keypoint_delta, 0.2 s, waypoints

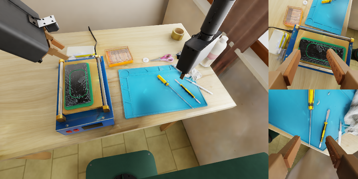R 223 370 292, 4 99 -11, 72 5 69, 35. L -172 253 255, 45 86 23, 47 -1 -88, 35. Base. Head -11 60. Camera 489, 7 86 50, 100 -8 0

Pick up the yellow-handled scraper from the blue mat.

R534538521505501495519497493 L500500500498499504503499496 B500500500 E500500
